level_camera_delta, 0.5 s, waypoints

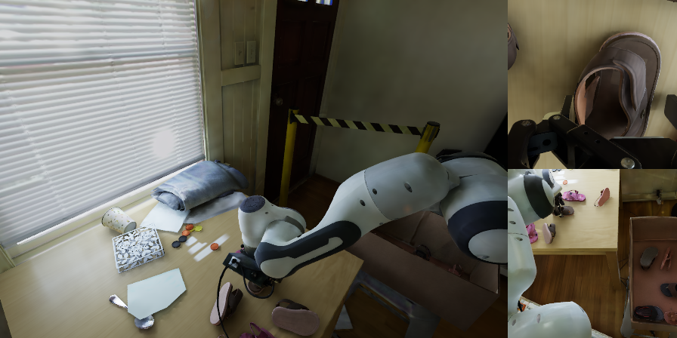R 54 747 522, 13 99 6, -82 8 57, 88. Camera 754, 2 52 85, 100 -3 0

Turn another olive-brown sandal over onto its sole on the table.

R496451494500500500500
